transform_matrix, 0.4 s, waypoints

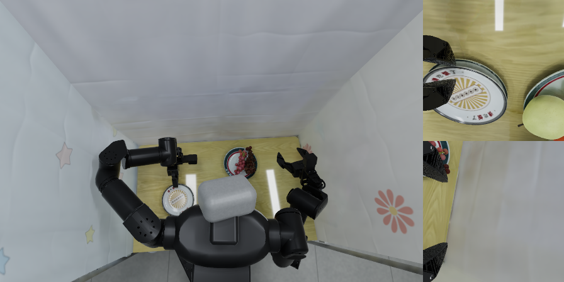R 380 -340 244, 80 21 -57, 26 -97 1, 92. L 215 227 46, -53 -6 -85, -84 -9 53, 21. Camera 57 45 1373, 30 0 -95, 3 -100 1
right matrix: 0.544 0.259 0.798 0.380 0.159 -0.966 0.206 -0.340 0.824 0.015 -0.566 0.244; gripper: 0.092
left matrix: 0.110 -0.840 -0.531 0.215 -0.994 -0.094 -0.056 0.227 -0.003 0.534 -0.846 0.046; gripper: 0.021

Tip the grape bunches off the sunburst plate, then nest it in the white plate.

left matrix: 0.109 -0.797 -0.595 0.242 -0.994 -0.086 -0.067 0.228 0.002 0.598 -0.801 0.070; gripper: 0.022
